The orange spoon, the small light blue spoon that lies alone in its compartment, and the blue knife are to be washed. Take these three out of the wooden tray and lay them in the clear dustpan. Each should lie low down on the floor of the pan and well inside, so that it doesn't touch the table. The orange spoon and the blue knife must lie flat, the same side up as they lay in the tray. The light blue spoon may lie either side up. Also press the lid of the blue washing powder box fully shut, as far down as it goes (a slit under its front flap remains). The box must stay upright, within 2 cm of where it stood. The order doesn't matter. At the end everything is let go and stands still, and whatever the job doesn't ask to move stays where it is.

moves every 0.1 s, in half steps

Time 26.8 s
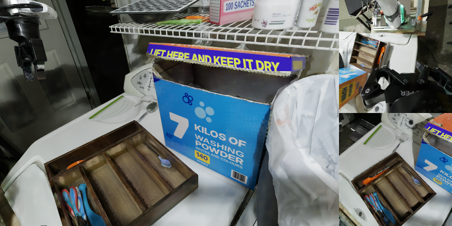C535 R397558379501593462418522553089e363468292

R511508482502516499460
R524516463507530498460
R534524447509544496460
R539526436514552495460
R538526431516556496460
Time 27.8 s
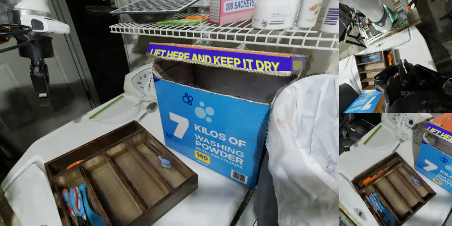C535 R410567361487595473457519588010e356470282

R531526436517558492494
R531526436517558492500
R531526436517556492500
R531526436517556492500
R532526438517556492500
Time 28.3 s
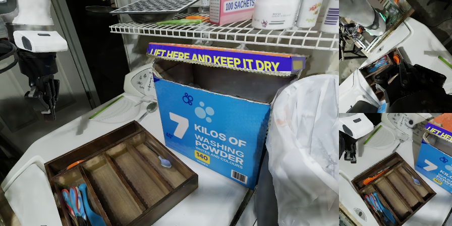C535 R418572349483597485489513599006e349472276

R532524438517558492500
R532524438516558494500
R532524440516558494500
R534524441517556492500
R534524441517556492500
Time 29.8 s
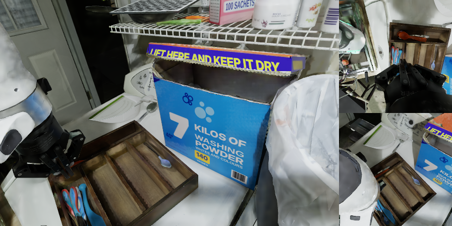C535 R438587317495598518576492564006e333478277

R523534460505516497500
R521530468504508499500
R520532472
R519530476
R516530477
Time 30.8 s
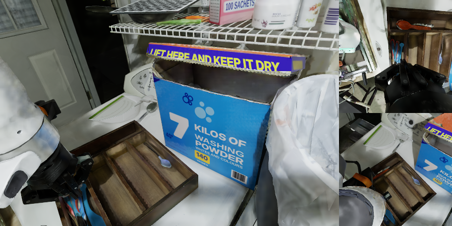C535 R442595311496598521580490559007e341474279

R508514484
R506510485
R505506489
R505504489
R505504489
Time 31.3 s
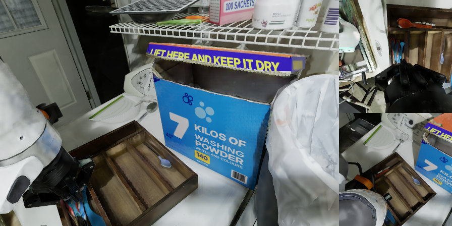C535 R443597310496598521580490559007e342474280

R505502489
R504504491
R502502492
R501502496
hold
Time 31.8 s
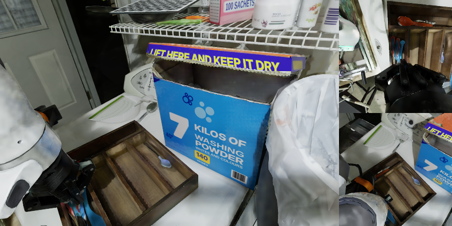C535 R443597309497598521580490560007e343473280

hold
hold
R498512508
R494526515
R494538517
R495544519
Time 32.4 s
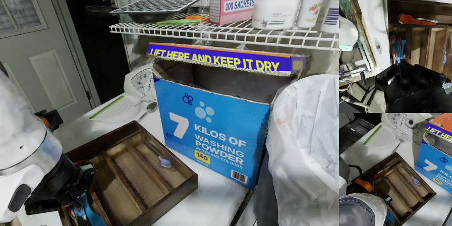C535 R443600309498598520579490560007e345473280

R497534520
R499530520
R501524519
R501522519506500501500
R501520519506502501500
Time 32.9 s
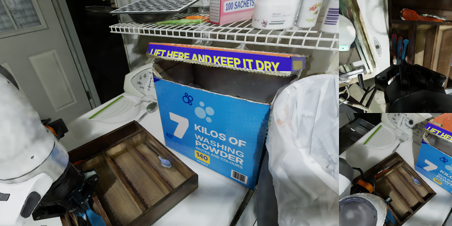C535 R443606309497598519579490560007e350471281

R501520519506502501500
R500518516
R500518516
R500512516
R498510516
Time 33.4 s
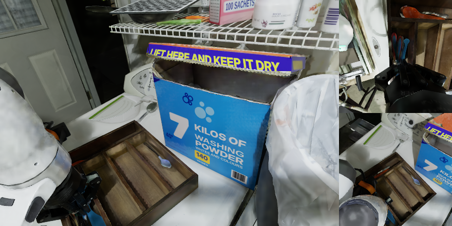C535 R443608309498598520579490560007e353470281

R498510516
R498510516
R498510516
R498510516
R498510516
R498510516
R498510516
R498510516
R498510516
R498510516
R498510516
R496500517
R496492517
R496492517
R496492517
R496492517
R496492517
R496492517
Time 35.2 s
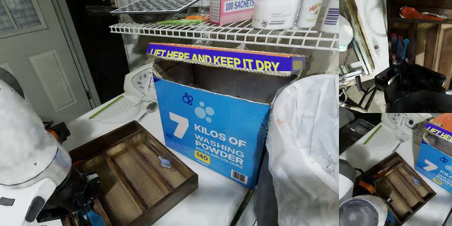C535 R443608310498598520579489560007e353470281

R496492515
R497494512
R499494506
R500494502
R500494498
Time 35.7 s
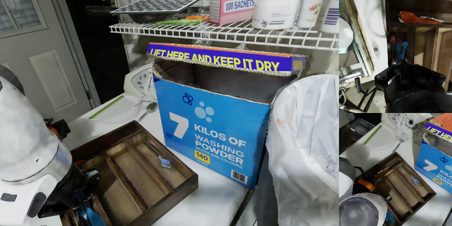C535 R443607312497598522579489560007e353470281

R502496499
hold
hold
hold
R499502496
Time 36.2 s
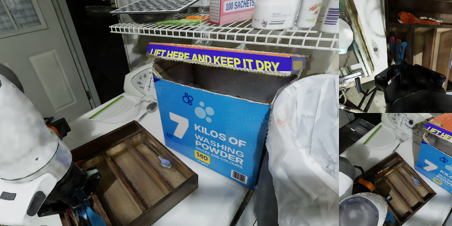C535 R443607312497598522580489559007e353470281

R499502496
R499502496
R501502496
R501502496
R499506496
R499512496
R499516496
R499520496
R499520496
R501518496
R503514497
R505512497
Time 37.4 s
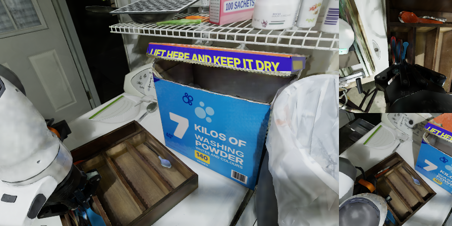C535 R442608312496598521580491559007e354470281

R505512497
R505512497
R504512499
R502512499
R500510498
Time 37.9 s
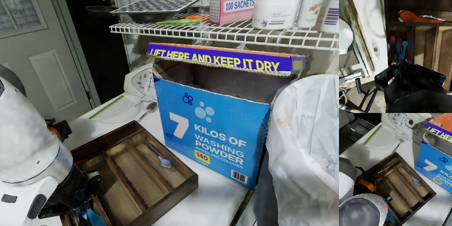C535 R443608312497598521580490559007e354470281

R500510498
R500510498
R500510498
R500510498
R496512499
R496510499
R496510499
R494514499500498502509
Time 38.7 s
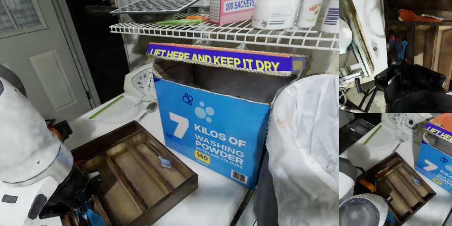C535 R443608311497598521580489559007e354470281

R494516499500498502509
R492516498500498502507
R490518498
R490518498
R490518498
R490518498
R490518498
R490518498
R490518498
R490518498
R490518498
R490518498
R490518498
R490518498
R490518498
R490518498
R490516498500498502507
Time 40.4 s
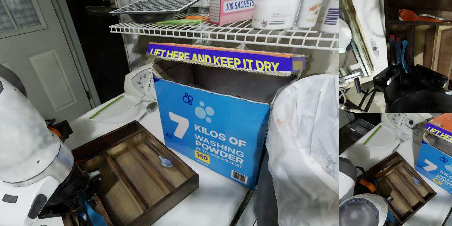C535 R444608311498598522580489559015e354470281

R490514498500498502507
R490514498500498502506
R488516497
R488516497
R488516497
R488516497
R488516497
R488516497
R488516497
R488516497
R488516497
R488516497
R488516497
R488516497
R488512497
R486508497
R486504497
R486500497
R486496497
R486492497
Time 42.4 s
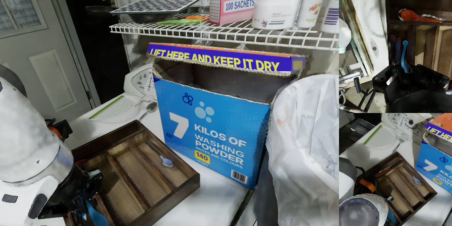C535 R444608311498598522580488559021e354470281

R486492497
R486492497
R486494497
R488494497
R488494497
R488494497
R488494497
R488494497
R488494497
R488494497
R488494497
R488494497
R488494497
R492494498499498504493
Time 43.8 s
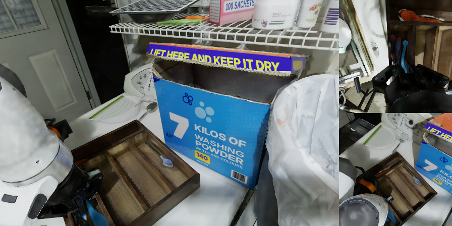C535 R444607311498598522580488559021e354470281

R498494501499498504493
R503494503499498504494
R503494503
R503492503
R503492505
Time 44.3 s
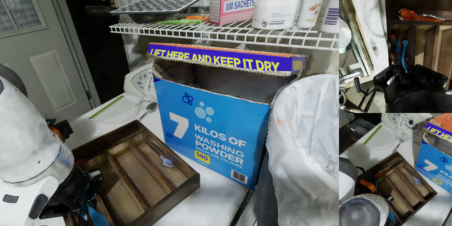C535 R444608311498598522580489559014e355470281

R501492504
R501492504
R501492504
R501492504
R499492504
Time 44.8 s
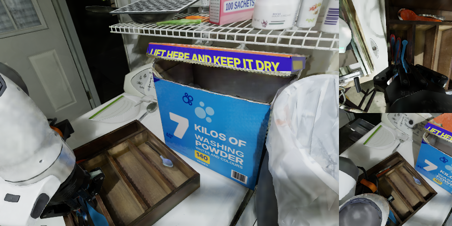C535 R445607312497598521580489559014e355470282

R499494504
R498496501
hold
hold
hold
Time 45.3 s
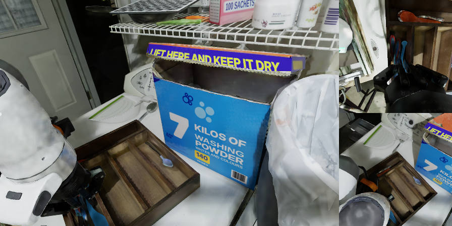C535 R444607312496598521580490560014e355470282

hold
R500504500
R500508500
R500512500
R500516500
R502520499
R504522499
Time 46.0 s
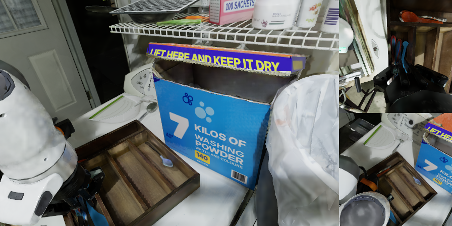C535 R444608312495598521579491560014e356470282

R507518498
R507518498
R505518497
R505518497
R503516497
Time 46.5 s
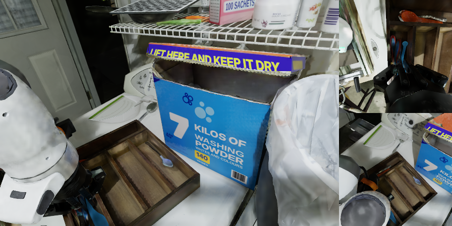C535 R444608312495598521579491561014e357470282

R503516497
R503516497
R503516497
R501516496
R501516496
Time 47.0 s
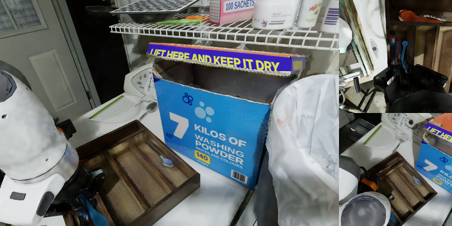C535 R444608312495598521579491560014e357470282

R501516496
R501516496
R501516496
R501514496
R501514496
R501514496
R500506498
R500498498
R498494500
R498488501
R494488507
R491486510
R488486514
R488486514
R488486514
R489486512
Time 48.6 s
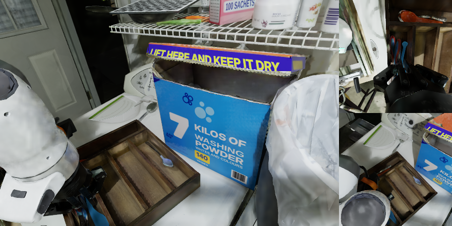C535 R444608313495598521579491560014e357470282

R491486510
R491486510
R491486510
R492486508
R492488506
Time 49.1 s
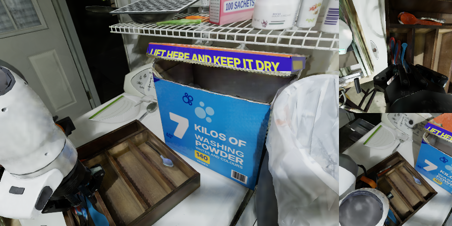C535 R443607314496598521580490560014e355470282

R495492503
R496496501
hold
hold
R501504496
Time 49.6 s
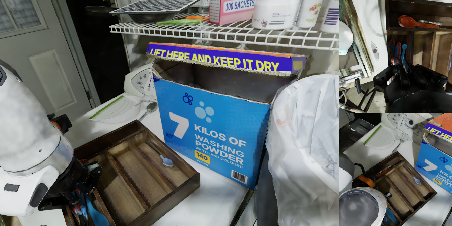C535 R443606314497598521580490560014e352471281

R503504497
R503504497
R503504497
R503504497
R503504497
R503502497
R505502497
R505500497
R507498498
R506498500
